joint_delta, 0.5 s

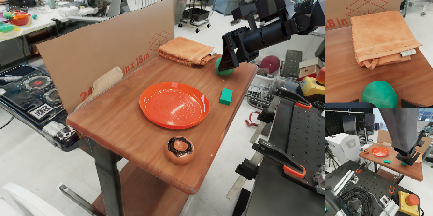R joints -14 125 78 7 0 0, 527 -129 38, 75 -18 -64, -23 -97 0, 74. Camera 382 508 351, 39 -66 -64, -82 -56 7

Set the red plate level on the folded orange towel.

R590331464391499410498
